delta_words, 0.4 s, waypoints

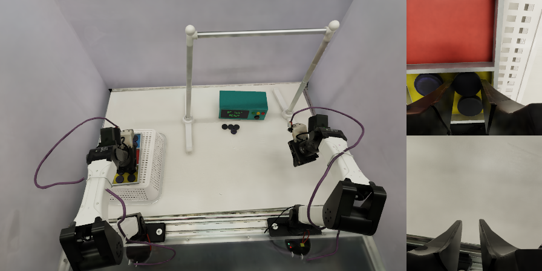R 384 824 361, -7 97 23, 95 0 30, 22. L -301 799 327, -3 93 37, 100 -1 10, 29. Camera 926, -1 86 52, 100 1 0

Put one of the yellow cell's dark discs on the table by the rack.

R close 1 L right 21 up 38 away 1 tipnear 1 cw 1 close 11
